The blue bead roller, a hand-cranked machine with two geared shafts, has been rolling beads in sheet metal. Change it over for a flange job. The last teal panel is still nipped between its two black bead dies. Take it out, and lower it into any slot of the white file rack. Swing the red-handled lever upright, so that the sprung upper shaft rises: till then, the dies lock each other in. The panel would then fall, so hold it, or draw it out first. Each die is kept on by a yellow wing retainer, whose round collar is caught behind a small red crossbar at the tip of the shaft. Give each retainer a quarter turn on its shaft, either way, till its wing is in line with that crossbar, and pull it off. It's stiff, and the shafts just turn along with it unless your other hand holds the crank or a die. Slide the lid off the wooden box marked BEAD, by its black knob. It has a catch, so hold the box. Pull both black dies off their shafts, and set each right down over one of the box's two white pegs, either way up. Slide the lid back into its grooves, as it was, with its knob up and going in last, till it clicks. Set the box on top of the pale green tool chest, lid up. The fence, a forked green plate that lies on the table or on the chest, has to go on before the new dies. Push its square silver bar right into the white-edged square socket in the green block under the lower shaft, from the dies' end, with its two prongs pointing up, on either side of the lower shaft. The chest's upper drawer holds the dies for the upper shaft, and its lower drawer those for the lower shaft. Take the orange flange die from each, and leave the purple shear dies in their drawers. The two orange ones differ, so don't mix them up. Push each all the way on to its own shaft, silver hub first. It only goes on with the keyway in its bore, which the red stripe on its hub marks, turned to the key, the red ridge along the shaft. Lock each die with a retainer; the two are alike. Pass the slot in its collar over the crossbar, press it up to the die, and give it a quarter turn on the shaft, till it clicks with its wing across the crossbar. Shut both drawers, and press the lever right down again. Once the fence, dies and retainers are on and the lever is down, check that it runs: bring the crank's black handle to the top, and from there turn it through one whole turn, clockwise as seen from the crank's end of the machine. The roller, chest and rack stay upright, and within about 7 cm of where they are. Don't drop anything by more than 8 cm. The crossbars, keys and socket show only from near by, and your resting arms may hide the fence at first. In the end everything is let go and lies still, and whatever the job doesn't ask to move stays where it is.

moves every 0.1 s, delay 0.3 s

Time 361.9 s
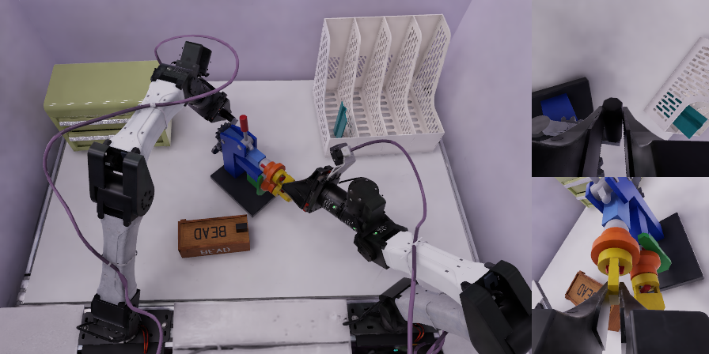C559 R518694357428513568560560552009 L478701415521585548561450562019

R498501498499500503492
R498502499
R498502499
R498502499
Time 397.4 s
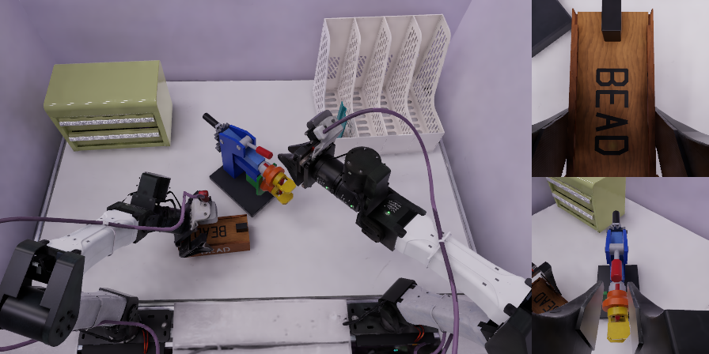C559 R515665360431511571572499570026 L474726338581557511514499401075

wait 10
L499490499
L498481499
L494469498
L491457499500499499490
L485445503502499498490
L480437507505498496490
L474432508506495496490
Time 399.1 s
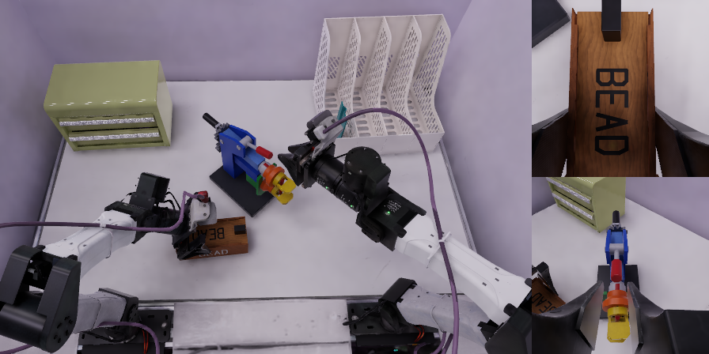C559 R515665360431511571572499570026 L472724336580560509515496401075

L471432505505492495490
L467429504504484495490
L465427506503478494490
L463425510504473494490
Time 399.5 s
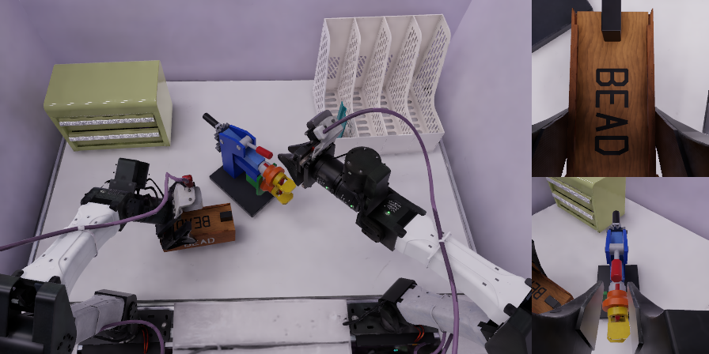C559 R515665360431511571572499570026 L464711339577562517524498403075

L461424513503470494490
L461429522503468495490
L461432529503466495490
L462436538503464496490
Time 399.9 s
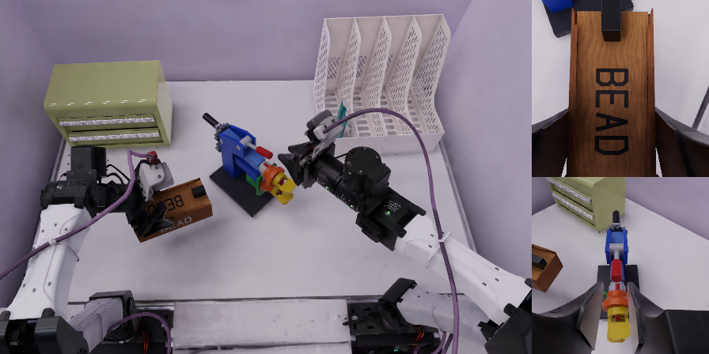C559 R515665360431511571572499570026 L450694343570561537547500412075

L460438545504462496490
L458439552505461497490
L454436557508459498490
L453437563510460499490
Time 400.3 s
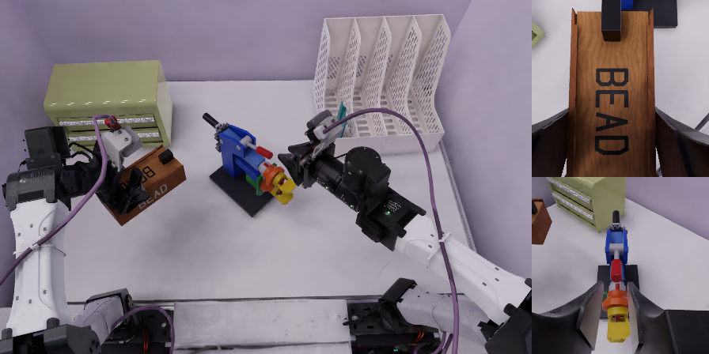C559 R515665360431511571572499570026 L438678350554561558574498433075

L452439568512461500490
L454446574513464501490
L457451579514466502490
L459454581515469503490
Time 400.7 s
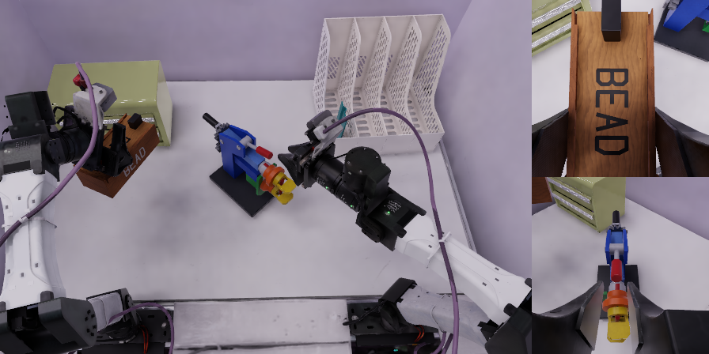C559 R515665360431511571572499570026 L426668364530565570593495464075

L462454582517471503490
L465454580519478504490
L468455578521483504490
L473457576522489504490
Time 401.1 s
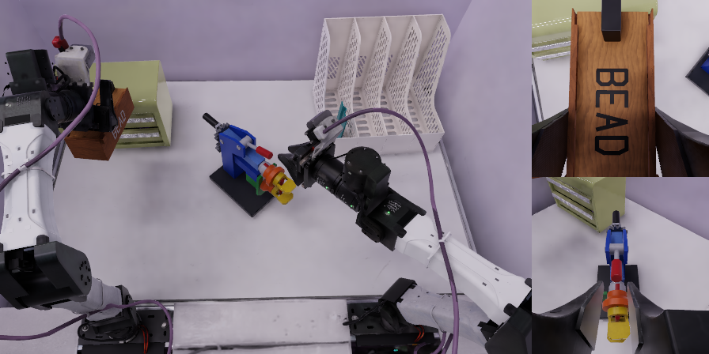C559 R515665360431511571572499570026 L414666384507569572600497494075

L476459575523493504490
L479461569523496504490
L481462564523497504490
L486466550522498504490
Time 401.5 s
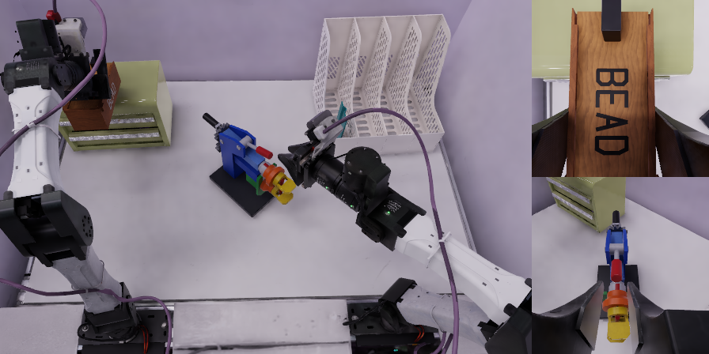C559 R515665360431511571572499570026 L406668404495568573600498508075

L490468540521498504490
L492470531521498504490
L492473528520498504490
L493474524518499504490
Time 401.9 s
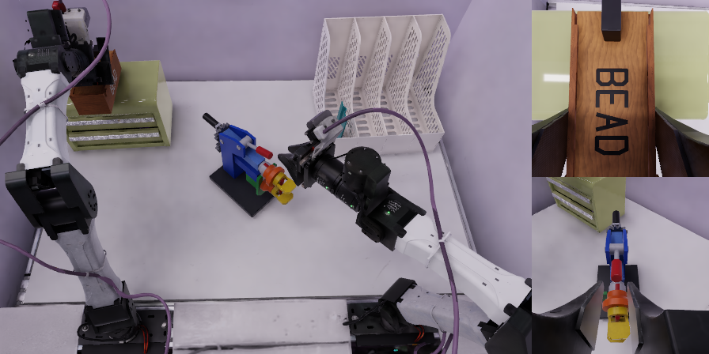C559 R515665360431511571572499570026 L402673419494566575600498509075

L494470519517499504490
L495468514515499503490
L496467512514499503490
L496466509513499503490
